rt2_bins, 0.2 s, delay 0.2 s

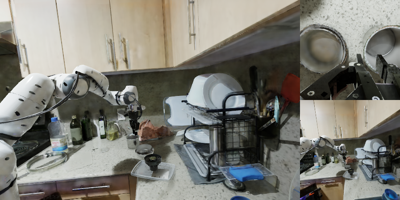R 701 202 126, -1 0 -100, 25 97 0, 28. Camera 83 -651 481, 68 73 -11, 72 -69 -7

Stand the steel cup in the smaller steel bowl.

0 128 129 116 128 128 128 172
